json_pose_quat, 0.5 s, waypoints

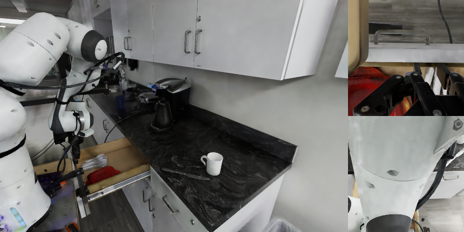R 148 402 -51, -19 -1 -98, -5 100 0, 30. Camera 178 -562 545, 51 78 -37, 84 -54 2
{"arm": {"position": [0.148, 0.402, -0.051], "rotation": [0.094, 0.025, -0.995, 0.003], "gripper": 0.030}}

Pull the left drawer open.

{"arm": {"position": [0.137, 0.409, -0.052], "rotation": [0.102, 0.023, -0.995, 0.003]}}
